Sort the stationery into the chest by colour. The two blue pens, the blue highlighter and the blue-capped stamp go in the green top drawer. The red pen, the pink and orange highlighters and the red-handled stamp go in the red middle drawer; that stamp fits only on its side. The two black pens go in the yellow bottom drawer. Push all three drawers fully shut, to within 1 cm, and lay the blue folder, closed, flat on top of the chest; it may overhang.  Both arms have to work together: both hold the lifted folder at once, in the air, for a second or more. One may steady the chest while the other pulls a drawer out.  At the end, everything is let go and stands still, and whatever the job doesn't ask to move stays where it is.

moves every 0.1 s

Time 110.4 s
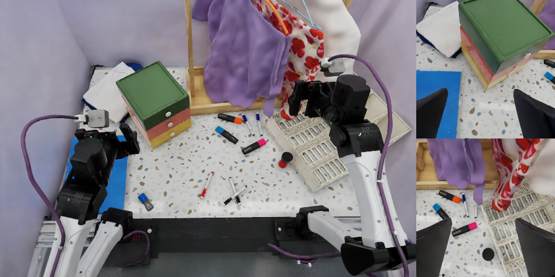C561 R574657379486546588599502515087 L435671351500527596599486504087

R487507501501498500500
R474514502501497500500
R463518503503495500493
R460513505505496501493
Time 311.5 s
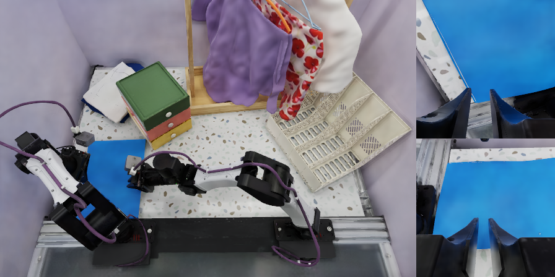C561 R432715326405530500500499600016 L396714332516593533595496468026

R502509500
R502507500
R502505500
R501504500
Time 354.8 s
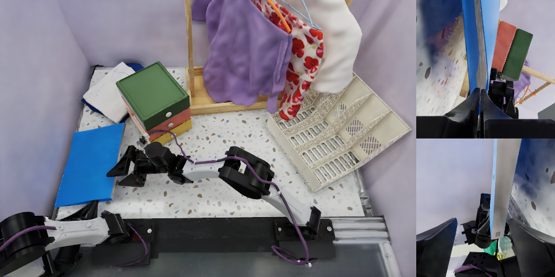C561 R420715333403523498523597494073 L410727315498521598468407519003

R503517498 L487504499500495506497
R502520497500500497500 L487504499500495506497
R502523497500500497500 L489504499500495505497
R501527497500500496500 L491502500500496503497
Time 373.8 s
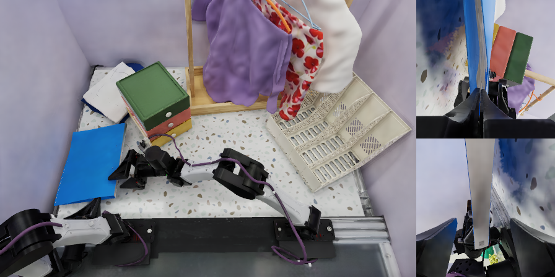C561 R419723332403525497525597494073 L411726317491521597474405518003

L502501500
hold
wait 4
R497499501 L501500500
R494499501 L503499500
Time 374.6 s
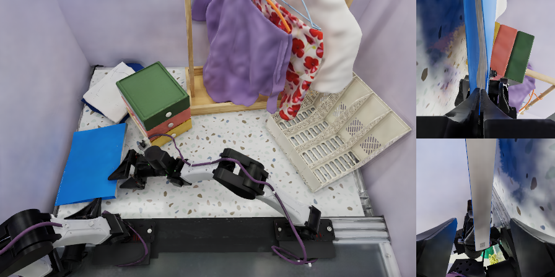C561 R419723332403525497525597494073 L412727317492521597473405518003

R494499501 L503499500
R496503500 L503499500
R499510499 L502499500
R501514499499500497500
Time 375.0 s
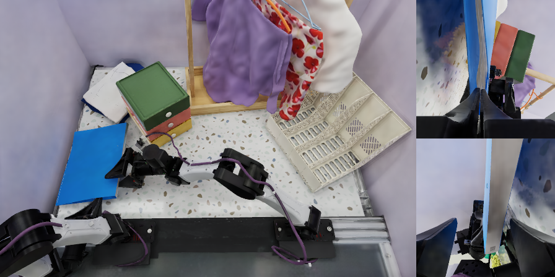C561 R417720333403523497523597495073 L412727317493521597473406519003

R501513500
R501512500
R500511500
R500511500500500498460
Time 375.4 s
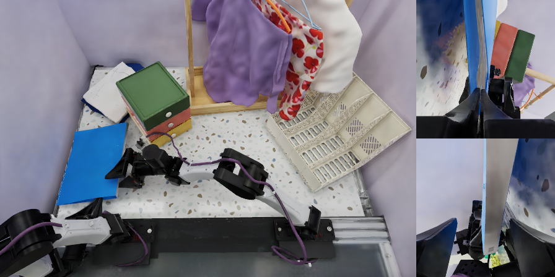C561 R417720332403524497524597494068 L413726317493521597472406519003

R500510500500500498460
R500510500500500498460
R500506500500500499464
R500502500500500500469
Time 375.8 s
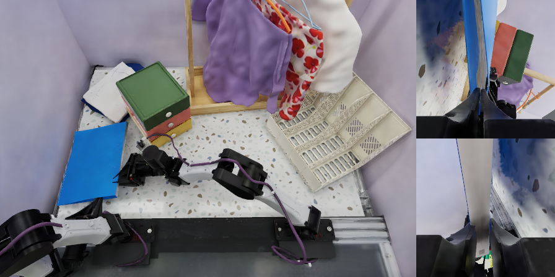C561 R418723332403526497526596493017 L413726317493521598471406518003

R499498500501500501483
R500498500501500501483
R500498500501500501483
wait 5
R498496502501500502490 L498498502500500503497
R497494504501500503490 L497496504500500504497
R495490506501501505490 L494492506500500506497
R494487508501501506490 L493488508500500506497
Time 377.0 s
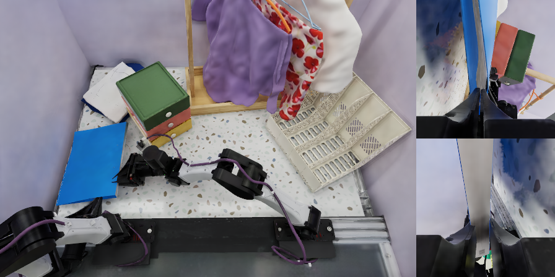C561 R417723333403524497524597492017 L413725317493522597474405520003

R493484510502501507490 L492486509501500507497
R493483510503501508490 L491485510502500507497
R493484510503501508490 L491486509502500506497
R493484509503501507490 L491487509502500506497
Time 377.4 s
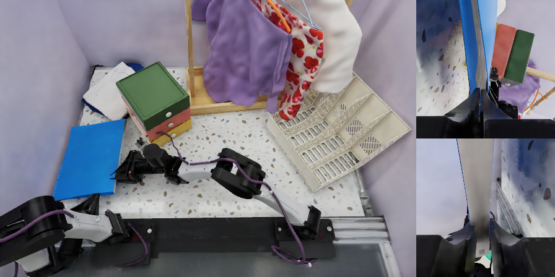C561 R416720335402519498519598491017 L411722319492522597480404520003

R493485508503501506490 L491487507502500505497
R493485508503501506490 L492487507502500504497
R494486507503501506490 L492489506502500504497
R495487507503501505490 L493490506502500504497
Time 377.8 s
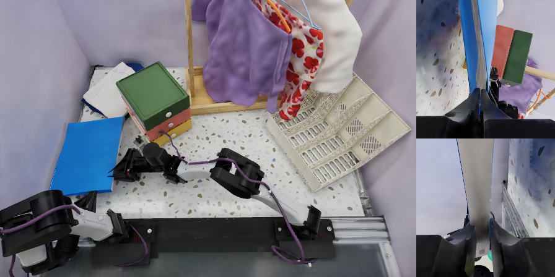C561 R414718336401515498515598491017 L409720321492522597484403520003

R496488507503501505490 L494490506502500503497
R496488506503501504490 L494491505502500503497
R496489506503501504490 L494491505502500503497
R496489505503501504490 L494492504
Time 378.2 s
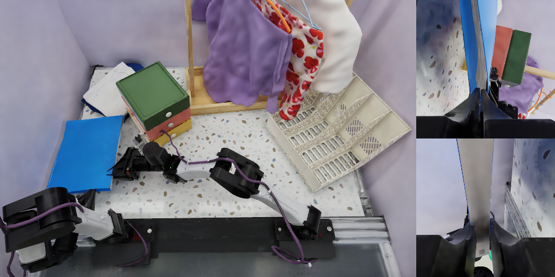C561 R414717337401513499513599492017 L408719322492521597486403520003

R497491505503501503490 L495493504
R497492504503501503490 L496494503
R497492504503500503490 L496495503
R497492503503500502490 L496495503
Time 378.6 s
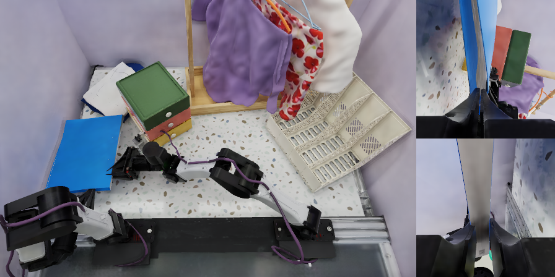C561 R413716337401512499512599492017 L408718322492521597487403520003

R498492503503500502490 L496495503
R499493503503501502490 L497496502
R499494502 L498497501
R500495501 L498498500
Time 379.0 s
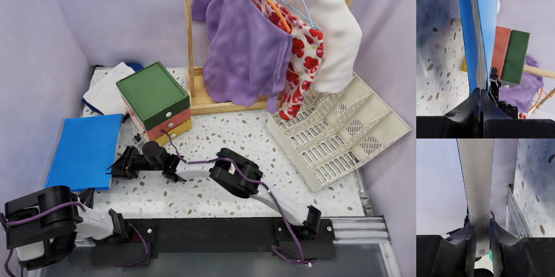C561 R413715338401511499511599492017 L407717323492520598488403519003

R500496501 L498498500
R500496501
R500496501
R500497501
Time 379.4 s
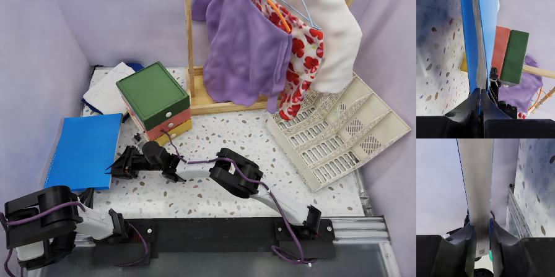C561 R413715338401511499511599493017 L407717323492520598487403519003

R500497501
R500498501
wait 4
L499501500500499500514
L499501500500499500511
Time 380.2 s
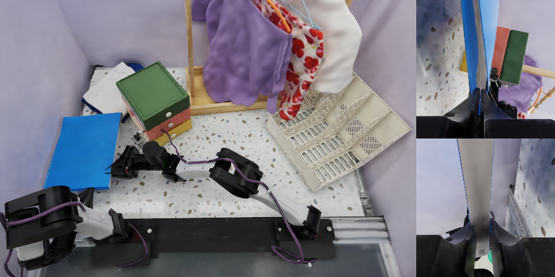C561 R413715338401510500510599496017 L407717323492520598487403519009

L499501500500500500510
R500497499497499500490
R500497499496499501490 L499502500
R500497499496499501490 L499502500
R500497499496499501490 L499501493497500501500
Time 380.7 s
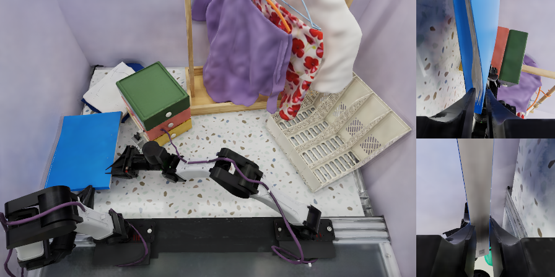C561 R413715338401511500511599497017 L408717323492520598487403519015

R500497499496499501490 L500500487495500500500
R500497499497499501490 L500499481493500500500
R500497500 L502499478491501500500
R500483499 L505499479491502500500
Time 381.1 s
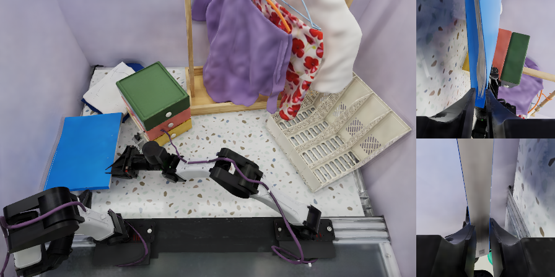C561 R413715338401511500511599494017 L406716318490525596486404523015

R501469498501499500490 L508499480491503500500
R501455497503499500490 L508499486493503499500
R502439496504499501490 L507499491495504499500
R501421496506499504490 L506500496497503500500
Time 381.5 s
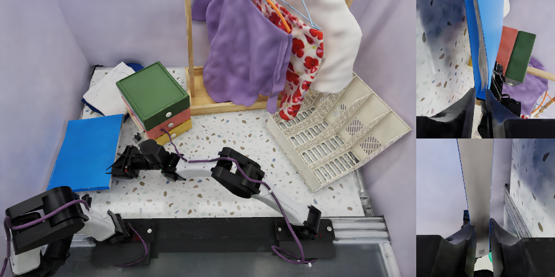C561 R413714338401517500517598491017 L407716314492530595486405529015

R501426496507499506490 L505500497498502500500
R501427495508498506490 L504500497
R503434493507498504490 L504500498
R503439492506498501490 L503500498
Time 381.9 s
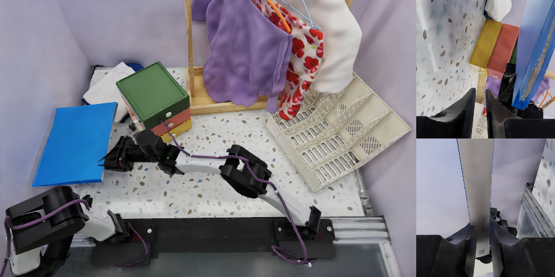C561 R412698338401512500512599494017 L408716314493531595486405530015

R505436491506499500490 L501500498
R505431489507499501490 L501500499
R507427488508499502490
R508427487508499503490
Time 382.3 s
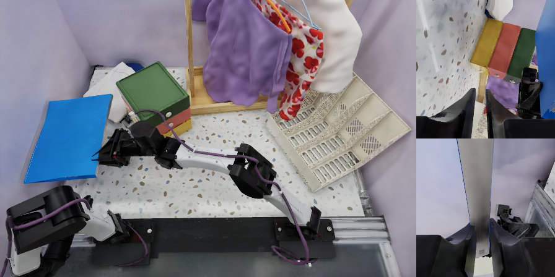C561 R412686338401514499514599496017 L408716313493532595487406530015

R513432489508502503490
R518437492508505502490
R525452500507510502490
R529463508507514503490
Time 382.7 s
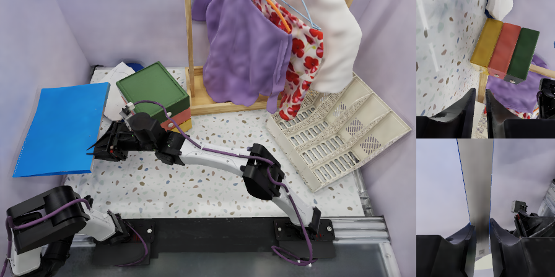C561 R416669336401512503512599499017 L408716313493532595487406530015

R531477516506516503490
R529485522505517504490
R527486526505516505490
R527483528505516506490
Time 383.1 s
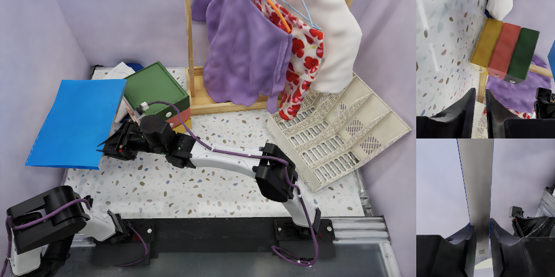C561 R423670339402514515514599499017 L408716313493532595487406530015

R529476530505516507490
R531470534505517508490
R532467535505518509490
R532468534504518509490
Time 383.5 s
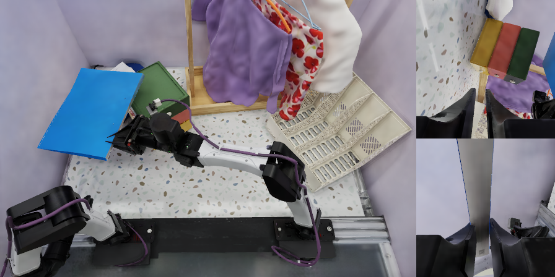C561 R429669348405512528512599499017 L408716313493532595487406530015

R532471532504517508490
R532474531503517507490
R533476531503516507490
R533476531503516506490
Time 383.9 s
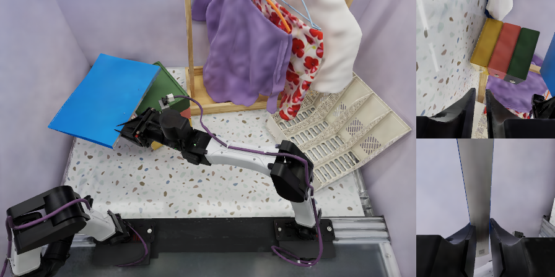C561 R436666355409509540510600499017 L408716313493532595487406530015

R534477530502516506490
R534478530502516506490
R534482528502516506490
R534487528502516505490
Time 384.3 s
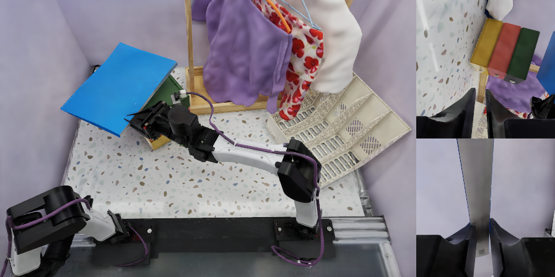C561 R443663363414507551507600497017 L408716313493532595487406530015

R532495526502515505490
R529500523502513504490
R525500518502511504490
R521499514503509504490
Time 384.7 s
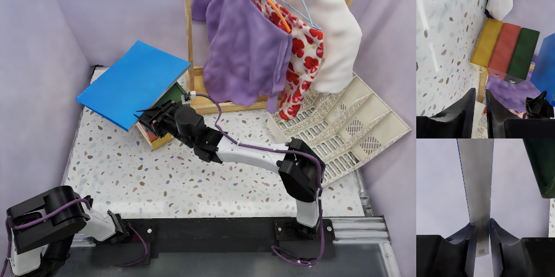C561 R448667369419508558507600496017 L408716313493532595487406530015

R519496511503507505490
R517494509503506505490
R517494509503506505490
R516494509503506504490
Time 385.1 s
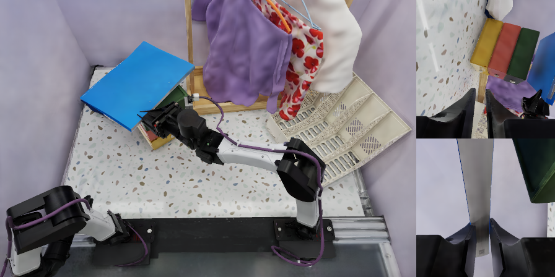C561 R450670370421507561506600496017 L408716313493532595487406530015

R515493508503505504490
R515494508503505503490
R515496508502505503490
R514496507502505503490
